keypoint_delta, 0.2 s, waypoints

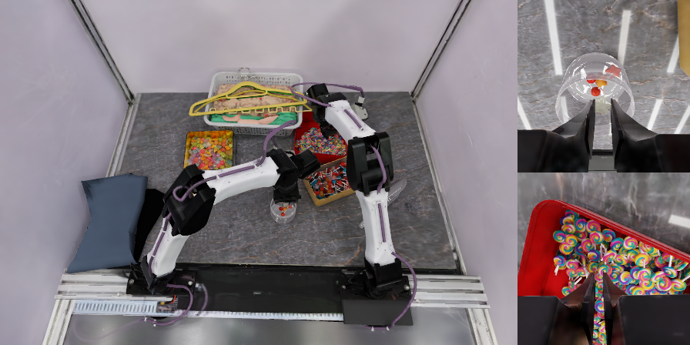R 223 933 699, 50 80 34, 25 24 -94, 6. L 45 922 425, 2 96 28, 100 -3 4, 15. Camera 989, -4 87 50, 100 4 0

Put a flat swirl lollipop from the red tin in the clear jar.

R500500500501501496499499504 L499516500475502496506499497
